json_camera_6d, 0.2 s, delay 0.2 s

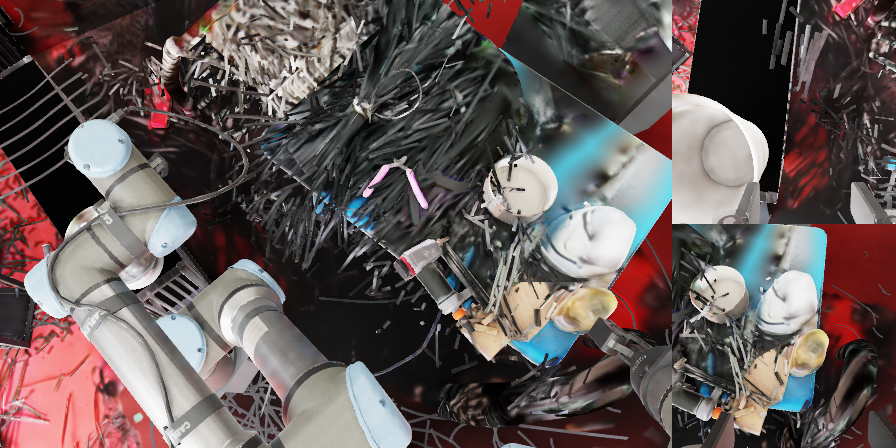R 417 164 765, 24 -13 96, 86 49 -15, 87. L -362 -54 1018, -18 13 98, 70 -68 22, 62. Camera 1697, 0 -31 -95
{"right": {"position": [0.417, 0.164, 0.765], "rotation": [0.455, -0.860, -0.229, 0.857, 0.493, -0.150], "gripper": 0.087}, "left": {"position": [-0.362, -0.054, 1.018], "rotation": [-0.690, -0.724, -0.027, 0.702, -0.677, 0.219], "gripper": 0.062}}

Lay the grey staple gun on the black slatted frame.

{"right": {"position": [0.417, 0.164, 0.765], "rotation": [0.455, -0.860, -0.229, 0.857, 0.493, -0.150], "gripper": 0.087}, "left": {"position": [-0.265, -0.115, 1.045], "rotation": [-0.668, -0.742, 0.048, 0.740, -0.657, 0.141], "gripper": 0.062}}
